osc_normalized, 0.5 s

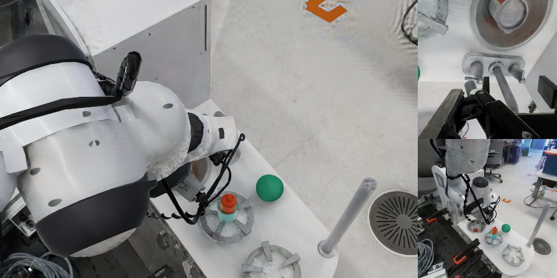R 595 136 151, 31 35 -88, -33 91 24, 62. Camera 290 -349 1124, 29 43 -86, 83 -56 0

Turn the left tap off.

[0.138, 0.249, -0.172, 0.241, 0.125, -0.378, -0.40]
